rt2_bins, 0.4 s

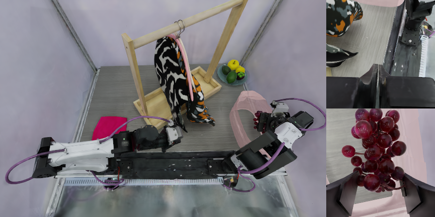R 193 -528 105, 62 -18 -76, -16 -98 11, 69. L 83 -41 220, 22 -91 -36, -97 -23 0, 0. Camera -113 16 852, 50 2 -87, -1 -100 -2

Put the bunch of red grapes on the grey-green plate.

0 134 131 187 129 126 126 174 128 128 128 128 128 128 255
